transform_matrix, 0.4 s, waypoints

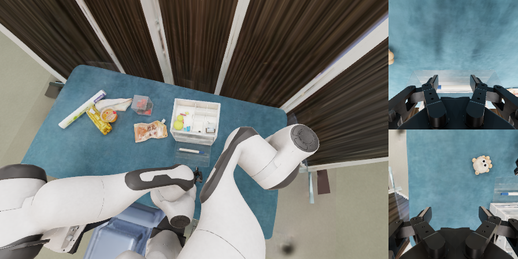R 486 -527 251, 0 -1 -100, -12 99 -1, 85. L 381 -266 55, 59 8 -80, -13 99 1, 57. Camera 330 -305 956, 28 8 -96, 26 -97 0
right matrix: -0.993 -0.120 -0.004 0.486 -0.120 0.993 -0.006 -0.527 0.004 -0.005 -1.000 0.251; gripper: 0.085
left matrix: -0.793 -0.132 0.594 0.381 -0.103 0.991 0.084 -0.266 -0.600 0.005 -0.800 0.055; gripper: 0.057

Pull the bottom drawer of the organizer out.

right matrix: -0.993 -0.118 0.008 0.486 -0.118 0.993 0.000 -0.527 -0.008 -0.001 -1.000 0.251
left matrix: -0.795 -0.133 0.592 0.377 -0.104 0.991 0.083 -0.266 -0.598 0.004 -0.801 0.061; gripper: 0.076
